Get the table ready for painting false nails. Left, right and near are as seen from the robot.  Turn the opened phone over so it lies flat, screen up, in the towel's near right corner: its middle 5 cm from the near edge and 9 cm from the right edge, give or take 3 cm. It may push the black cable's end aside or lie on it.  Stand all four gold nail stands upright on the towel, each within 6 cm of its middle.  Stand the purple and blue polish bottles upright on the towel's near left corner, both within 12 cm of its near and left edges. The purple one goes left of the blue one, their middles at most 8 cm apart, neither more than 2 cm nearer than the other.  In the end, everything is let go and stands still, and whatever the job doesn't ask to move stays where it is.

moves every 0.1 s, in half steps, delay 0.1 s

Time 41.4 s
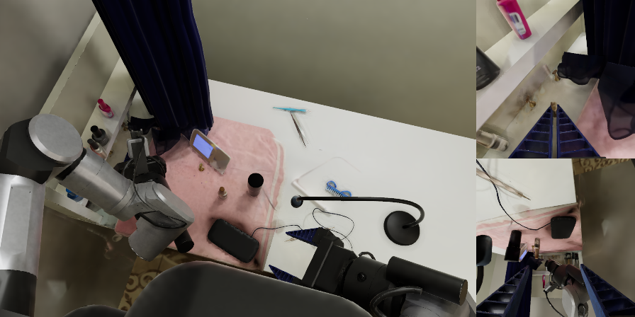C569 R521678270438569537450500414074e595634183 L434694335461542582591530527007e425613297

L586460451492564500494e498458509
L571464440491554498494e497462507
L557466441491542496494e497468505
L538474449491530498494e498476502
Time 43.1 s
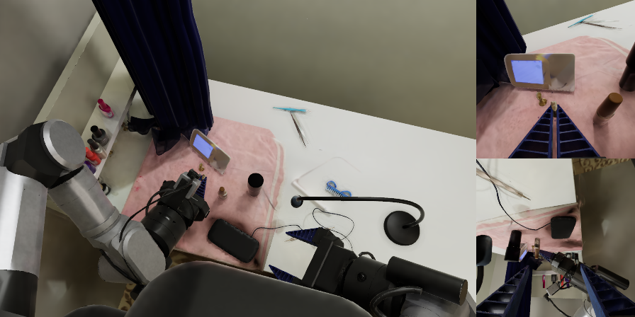C569 R521678270438569537450500414074e595634183 L480700318542547577583514446007e425615297

L504504501
hold
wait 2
L502500500500500500518
L502500500500500500518
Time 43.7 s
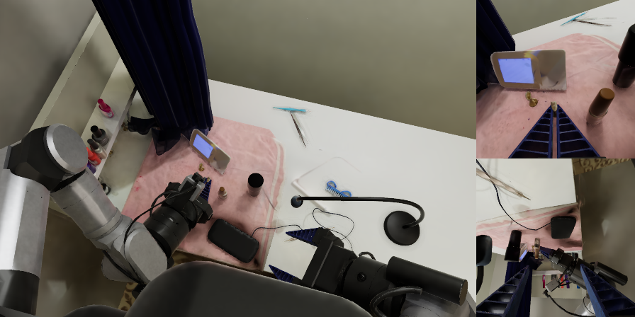C569 R521678270438569537450500414074e595634183 L482702317544547576582514444010e425617296

L502500500500500500514
hold
hold
hold
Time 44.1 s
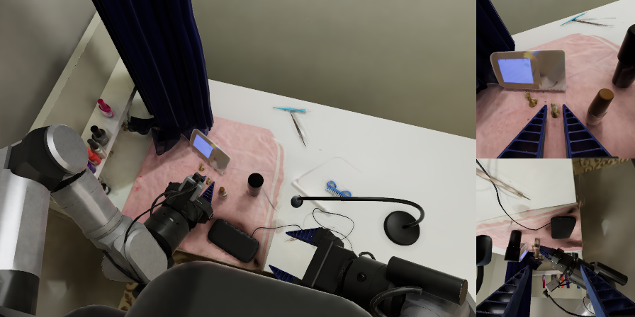C569 R521678270438569537450500414074e595634183 L482702317544547576582514444024e425616296

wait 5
L488492482498500498500e498496502
L462472447491498494500e499482504
L438456421486494491500e498472509
L445460436486494493500e497476507
L473482469491498498500e499488504
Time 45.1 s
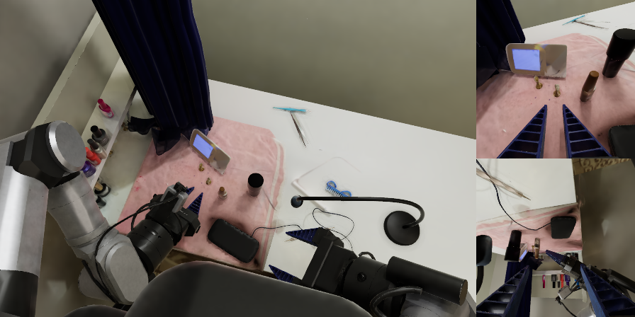C569 R521678270438569537450500414074e595634183 L474696307545549575584506446024e425614297

L493494495
hold
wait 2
L495502505502496502500e500502500
L487506523503490503500e502506498
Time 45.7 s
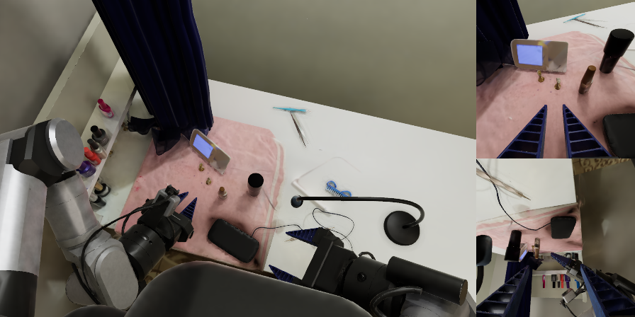C569 R521678270438569537450500414074e595634183 L472695305544551574584505447024e424612297

L475512544506480507500e502508498
L459514568510470508500e500510498
L445516579512462510500e501514496
L432514584513454512500e501516496
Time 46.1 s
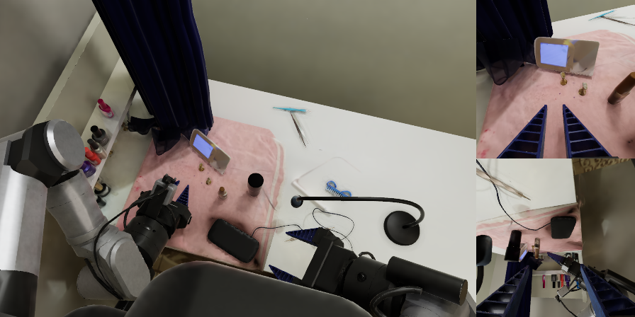C569 R521678270438569537450500414074e595634183 L465697315527549583592512462024e424614297

L422510582513448512500e501516494
L410508575510442510500e499518494
L402506560508438510500e499516494
L401502542508436509500e501516494
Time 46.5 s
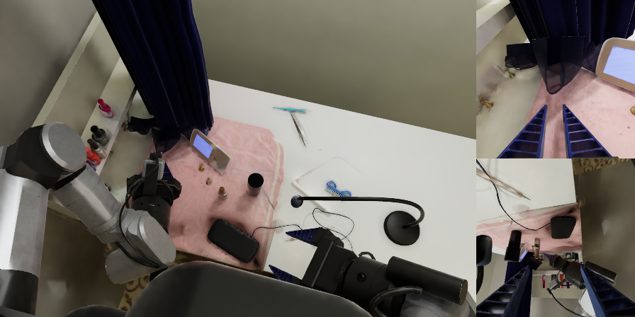C569 R521678270438569537450500414074e595634183 L446700330488544589597523501024e425617296

L404502521506438507500e501516494
L413502504501442504500e499512494
L425502492498446502500e497510495
L440502486498454502500e499510496
